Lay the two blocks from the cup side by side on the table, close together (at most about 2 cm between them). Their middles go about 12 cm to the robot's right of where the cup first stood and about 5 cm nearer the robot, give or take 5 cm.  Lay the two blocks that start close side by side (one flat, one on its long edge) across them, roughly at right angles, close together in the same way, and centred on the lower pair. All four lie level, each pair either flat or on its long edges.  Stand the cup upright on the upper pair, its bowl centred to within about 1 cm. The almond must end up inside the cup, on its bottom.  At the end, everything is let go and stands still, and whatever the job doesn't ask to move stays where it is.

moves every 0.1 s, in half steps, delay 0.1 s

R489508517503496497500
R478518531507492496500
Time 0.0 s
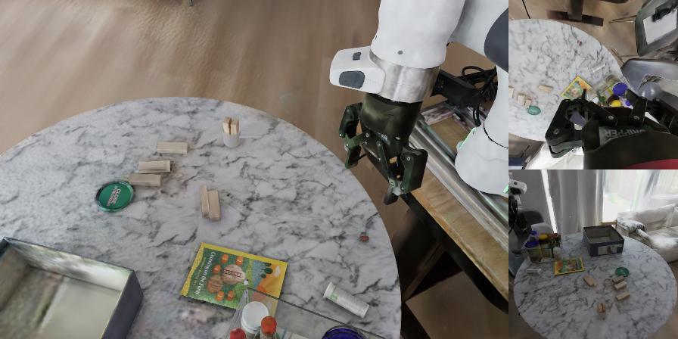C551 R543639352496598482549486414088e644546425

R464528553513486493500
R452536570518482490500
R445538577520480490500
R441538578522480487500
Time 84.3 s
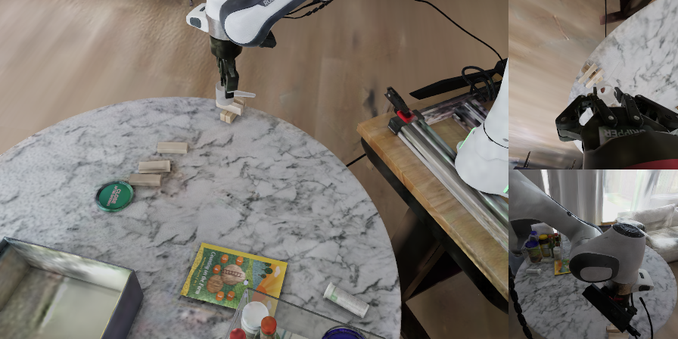C551 R481689466498600500528501404045e581568428

R509504543501500494490
R508510535501500494490
R508514527501500494490
R506518519
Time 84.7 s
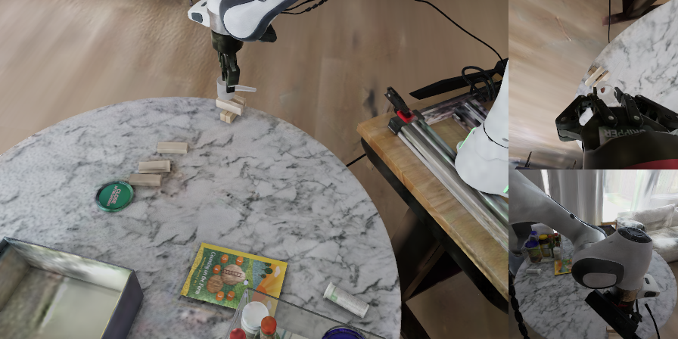C551 R482690471498600501528501404045e580569430

R506520517
R506520517
R504518518
R503514516
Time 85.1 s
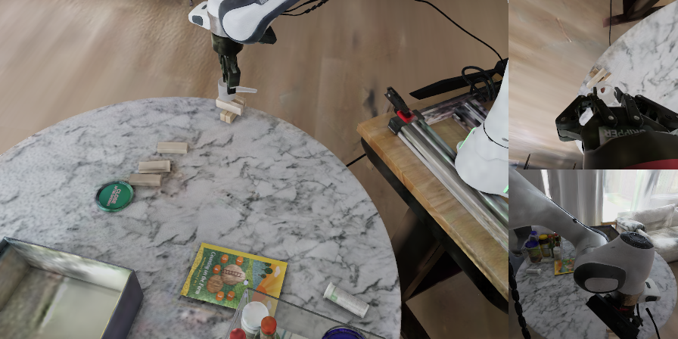C551 R482693473499600501528501404045e579571431

R503508512
R502504510
R502502508
R502500508
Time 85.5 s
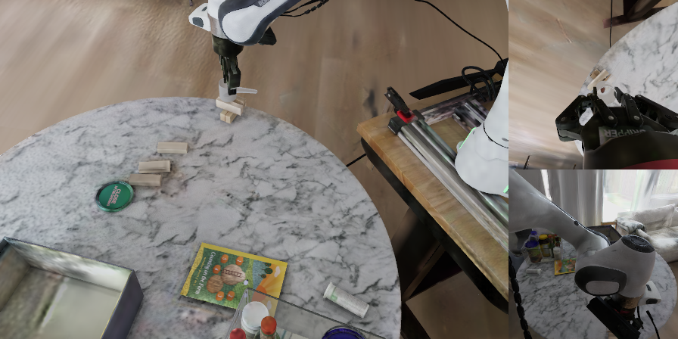C551 R482694474500600501528501404045e578571431

R502500508
R501500506
R503502503
hold
hold
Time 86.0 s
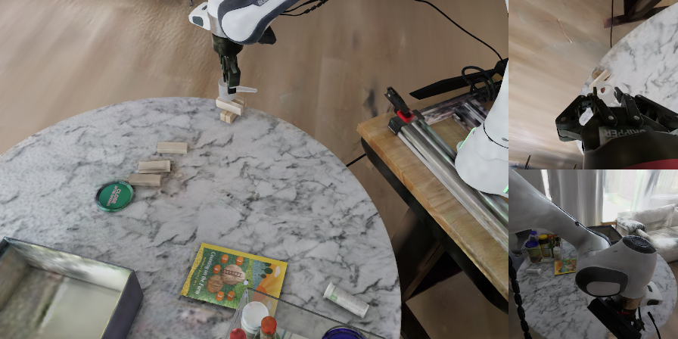C551 R482694475500600501528501404045e578572431

hold
hold
hold
hold
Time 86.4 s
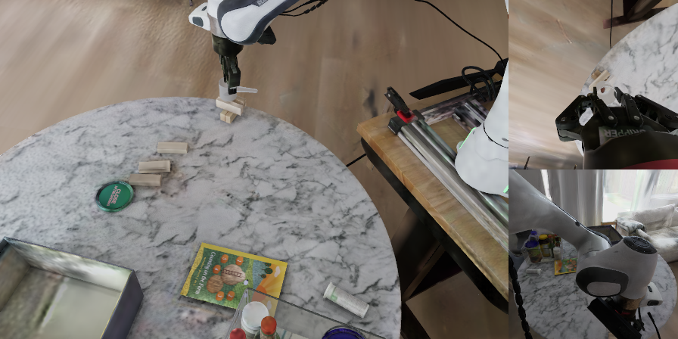C551 R482694475501600501528501404045e578572431

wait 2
R504504501
R507508503
R509512502
R509516502
R508516500
R506516501
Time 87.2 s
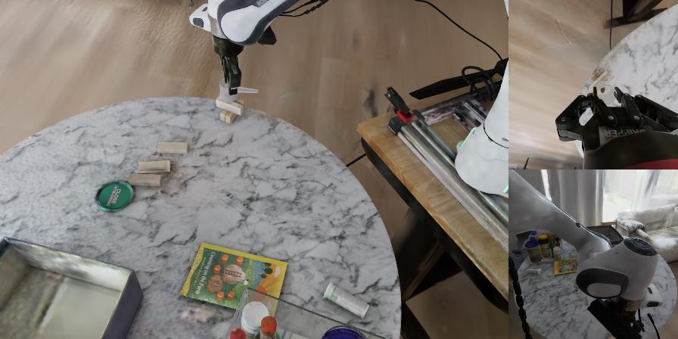C551 R483695475501600501528500404045e578572431

R504512501
R502508502
R502506502
R500504502
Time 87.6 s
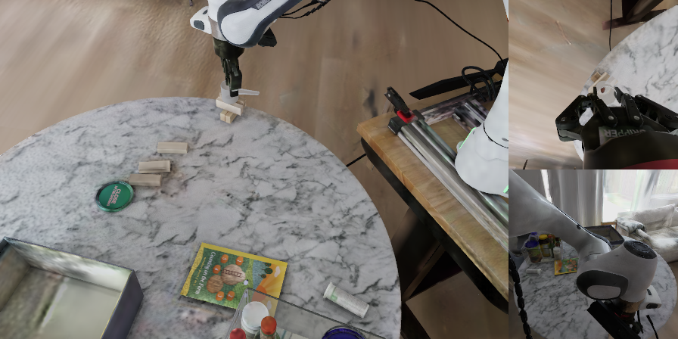C551 R484697475502600500528500404045e577573431

R500504502501500504527
R502502502501500504527
R504502499500500502527
R503500497500500500521
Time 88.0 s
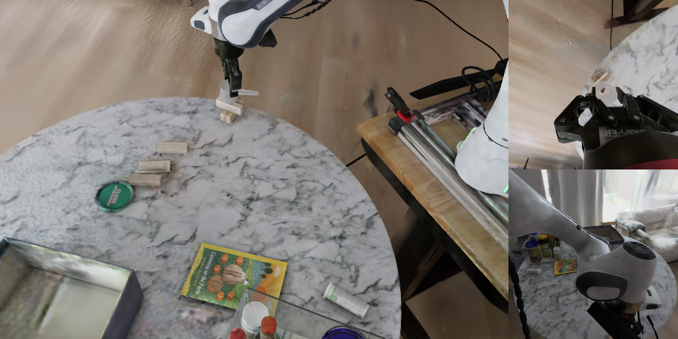C551 R483697475501600501528501404055e577573432

R503482495500500500512
R503466495
R503444495500500500515
R505426495500500500516
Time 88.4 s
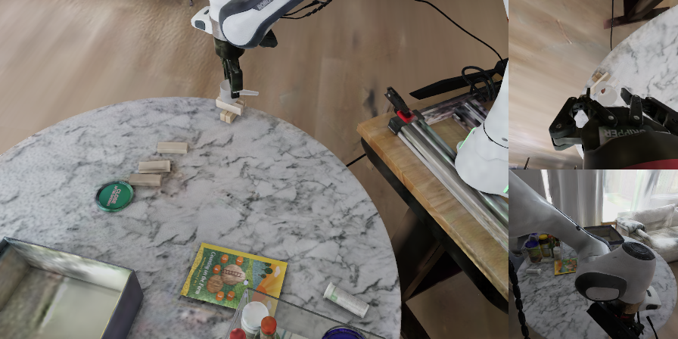C551 R483696476500600501528501404072e578572431

R509400494500500498516
R513380495499500496508
R516382497
R514388499501500494500
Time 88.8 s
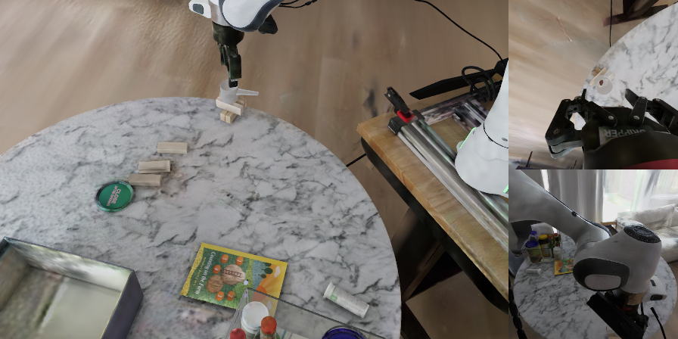C551 R482685475498600500528500404088e582568431

R513424501503500493500
R511456502504500491500
R511480504504500491500
R509492504504500491500
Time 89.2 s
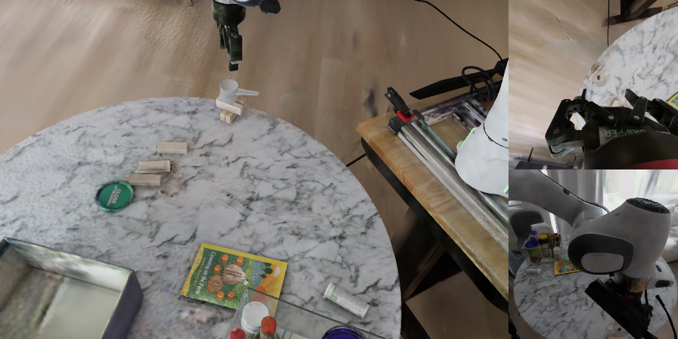C551 R482674474497600499528499404088e587564430

R509494504504500491500
R507492505505500493500
R503492505505502493500
R499492504503504495500
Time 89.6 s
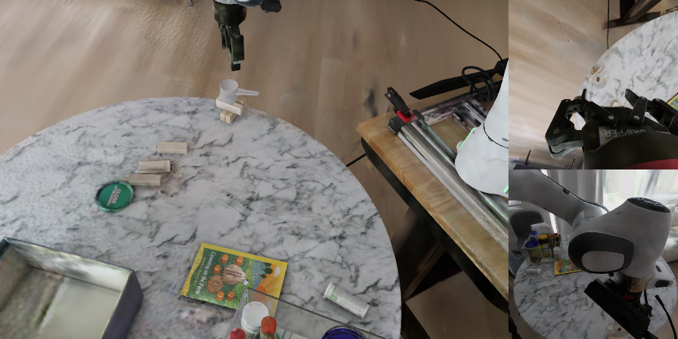C551 R484674475499600499529500404088e587564430

R498496500
hold
R498504500
R498506502
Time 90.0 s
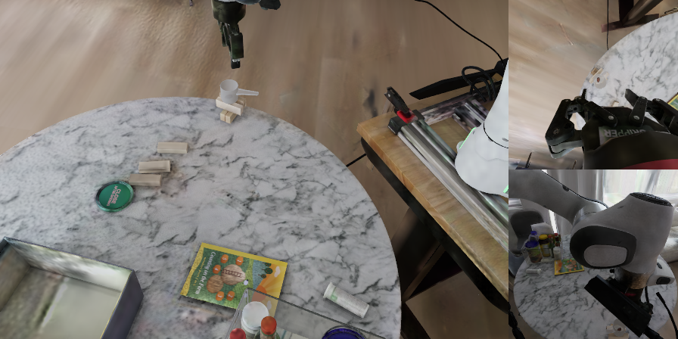C551 R484672475501600500528500404088e586564430

R498504502
R498504502
hold
hold
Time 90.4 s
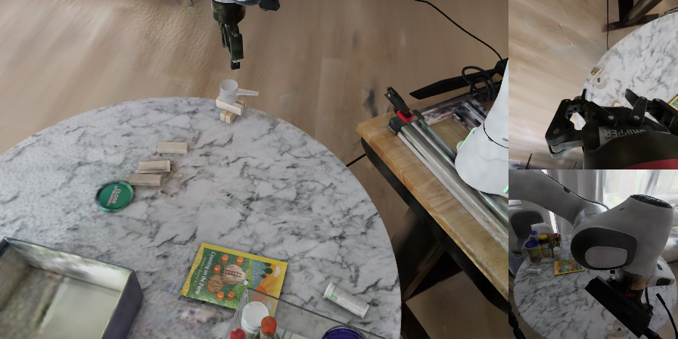C551 R484673475501600500527500404088e586564430

hold
hold
hold
hold
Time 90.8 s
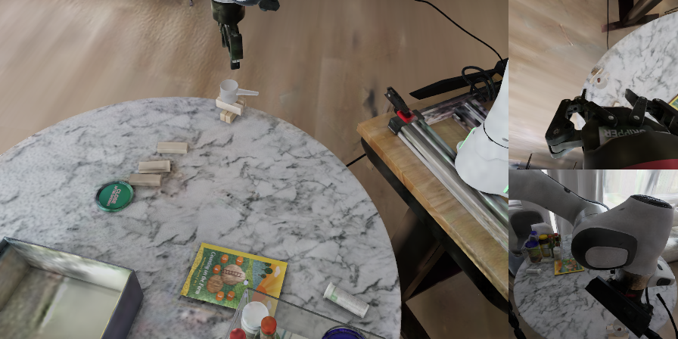C551 R484673475501600501527500404088e586564430

hold
hold
hold
hold
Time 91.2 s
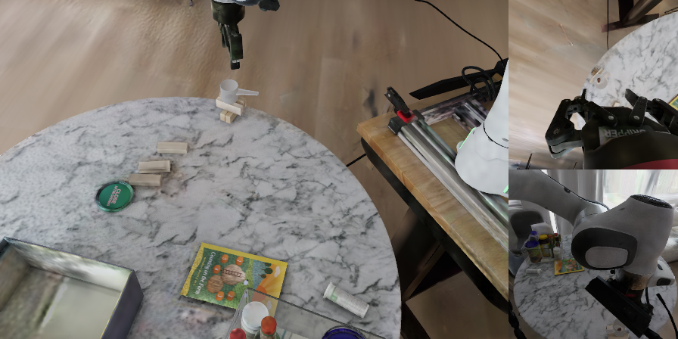C551 R484673475501600501527500404088e586564430

hold
hold
hold
hold
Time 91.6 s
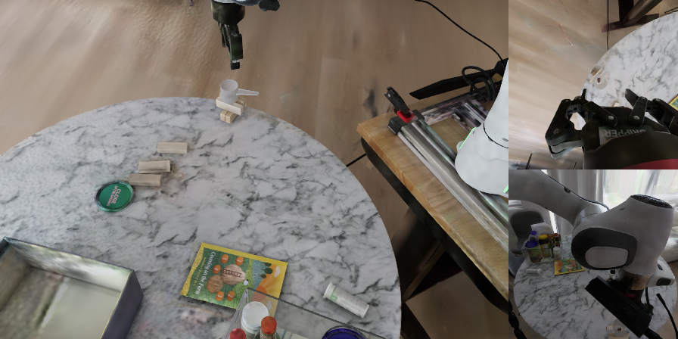C551 R484673475501600501527500404088e586564430

done
